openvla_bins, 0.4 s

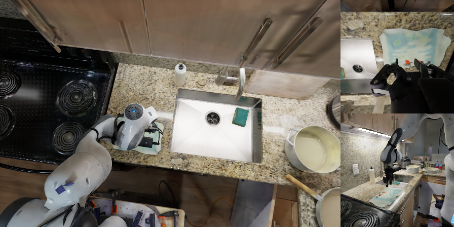R -139 92 1066, -1 29 96, -99 -15 3, 58. Camera 1131, 0 -30 -95

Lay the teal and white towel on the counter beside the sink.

86 147 154 124 125 121 175
